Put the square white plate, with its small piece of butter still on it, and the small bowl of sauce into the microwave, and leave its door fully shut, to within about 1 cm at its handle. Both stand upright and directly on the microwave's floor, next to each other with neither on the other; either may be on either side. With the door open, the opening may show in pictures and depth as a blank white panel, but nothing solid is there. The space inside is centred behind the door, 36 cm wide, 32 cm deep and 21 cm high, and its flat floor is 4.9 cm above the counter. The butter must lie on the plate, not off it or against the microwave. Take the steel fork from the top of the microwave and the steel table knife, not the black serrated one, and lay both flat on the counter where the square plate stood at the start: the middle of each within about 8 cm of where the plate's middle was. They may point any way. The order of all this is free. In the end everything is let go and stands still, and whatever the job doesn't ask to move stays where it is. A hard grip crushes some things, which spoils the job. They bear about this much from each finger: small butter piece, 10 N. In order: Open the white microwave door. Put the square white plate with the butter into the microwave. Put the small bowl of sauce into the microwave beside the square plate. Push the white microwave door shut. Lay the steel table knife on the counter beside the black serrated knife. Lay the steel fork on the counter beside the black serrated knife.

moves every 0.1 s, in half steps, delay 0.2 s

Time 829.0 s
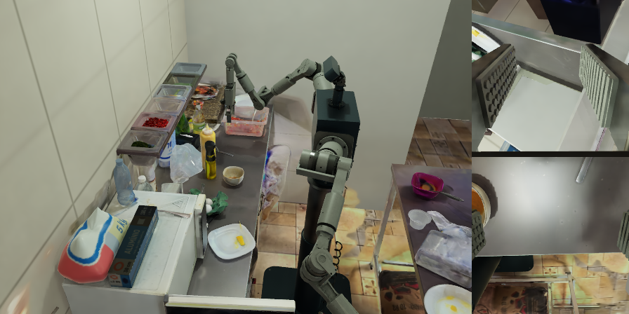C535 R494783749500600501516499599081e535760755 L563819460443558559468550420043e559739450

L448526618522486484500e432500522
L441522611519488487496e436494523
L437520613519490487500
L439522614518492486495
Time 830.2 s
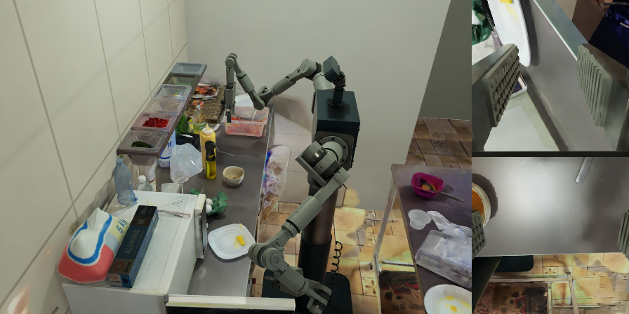C535 R494783749500600501516499599081e535760755 L532837533445551566516584449038e523747473

L452516596517492487500
L466510570511496491500
L477506548506498495500
L489502522
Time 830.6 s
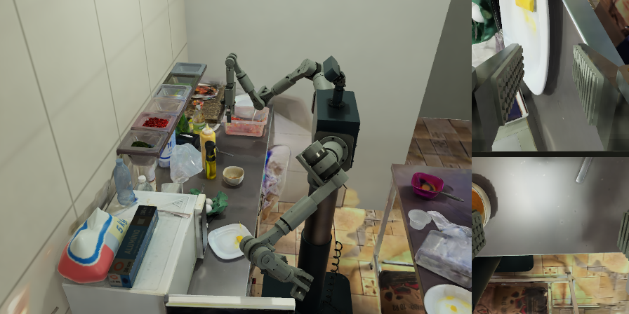C535 R494783749500600501516499599081e535760755 L522841552446548569527587460033e517750482

L500500507
hold
hold
L490514510500500500488
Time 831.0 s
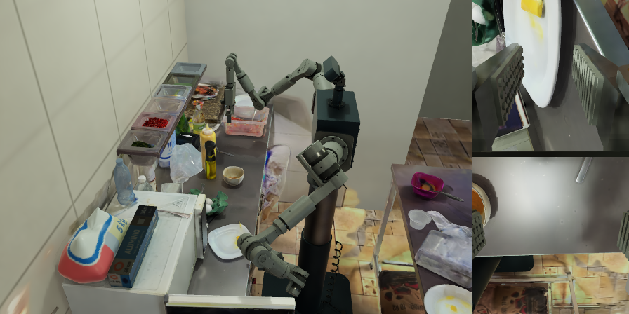C535 R494783749500600501516499599081e535760755 L519842558446548570529588462033e515751485

L479528522500500500488
L476526530502500501492
L476520532
L474514536
L473504537
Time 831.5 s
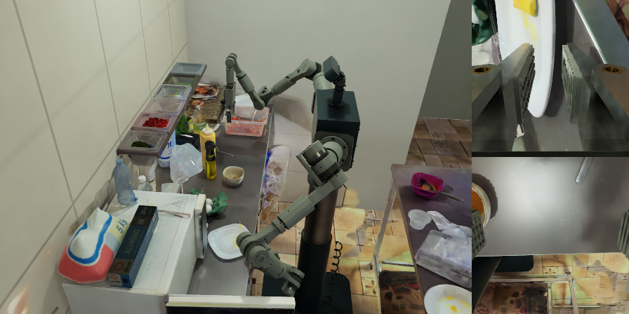C535 R494783749500600501516499599081e535760755 L515847562446548570530588463019e514753489

L478502531
L481504526
L489502515
L498500503
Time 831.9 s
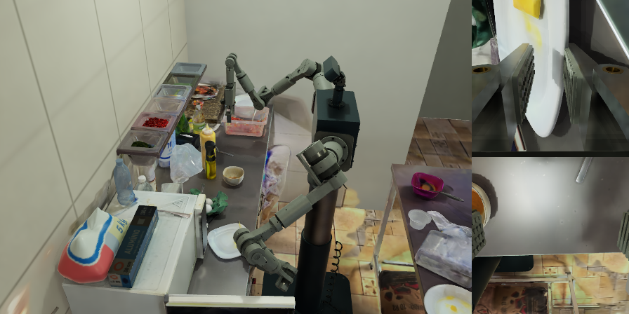C535 R494783749500600501516499599081e535760755 L510849569446548570530588463019e512754493

hold
hold
L497502508
L492504514
L494504508
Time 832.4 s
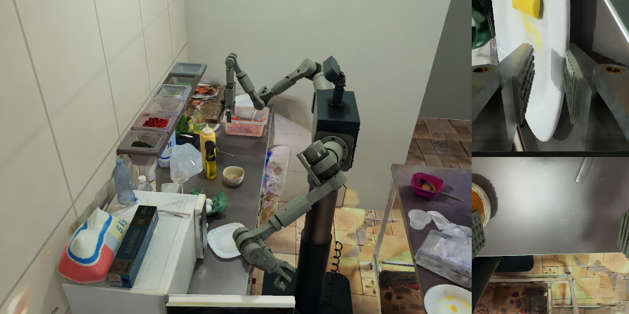C535 R494783749500600501516499599081e535760755 L510849570446548570530588463019e511754494

L498500503
L500500500
L500500500
L495504504
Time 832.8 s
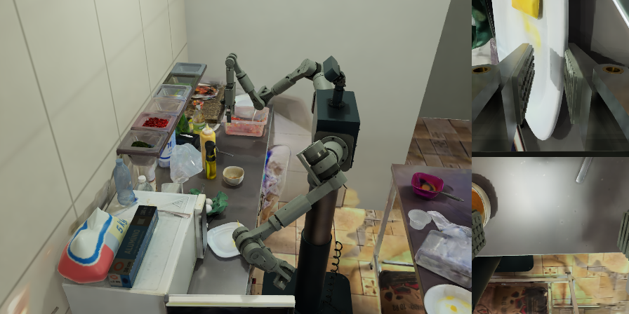C535 R494783749500600501516499599081e535760755 L509849571446547570529588463019e511754495

L498502503
hold
hold
L500500500500500500489
